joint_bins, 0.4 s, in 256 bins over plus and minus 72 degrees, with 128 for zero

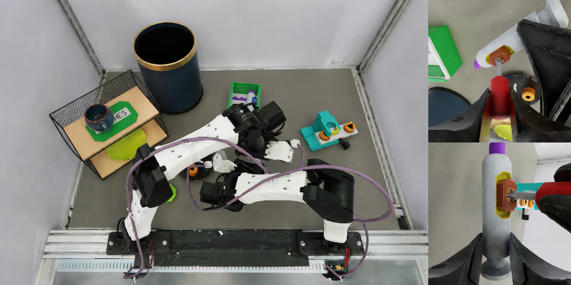R joints 74 107 68 -59 68 29, 217 -80 116, 87 -29 -40, 24 -46 86, 32. L joints -60 115 115 -72 -2 48, 251 -46 183, 18 -25 -95, -93 27 -25, 22. Camera -157 31 965, 48 3 -87, 1 -100 -3

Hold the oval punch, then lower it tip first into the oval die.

128 128 128 128 128 128 0 127 129 129 129 128 127 0
